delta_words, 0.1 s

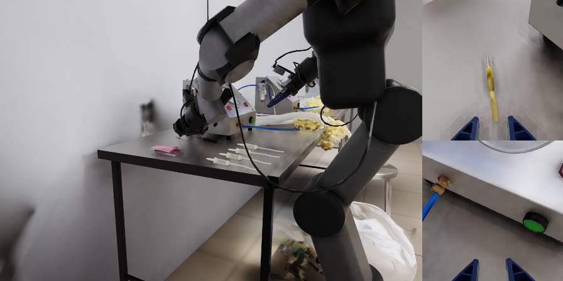R 246 141 1291, -74 67 1, 1 0 100, 20. L -100 241 1162, -35 54 77, 91 0 41, 21. Camera 265, 0 22 98, 100 0 0

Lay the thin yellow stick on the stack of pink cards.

R right 0 open 1 L left 5 down 6 away 12 tipaway 0 close 1
